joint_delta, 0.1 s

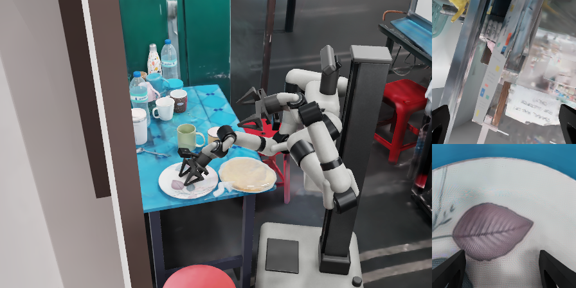R joints 6 -15 -37 -110 -18 71 -3, 503 124 18, 63 37 -68, 51 -86 0, 59. L joints 34 70 126 -139 20 -48 -81, 279 252 410, 92 0 -39, -13 94 -31, 89. Camera 179 1574 1199, 11 -82 -56, -99 -13 0

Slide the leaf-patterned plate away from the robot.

R474493534550502483478501
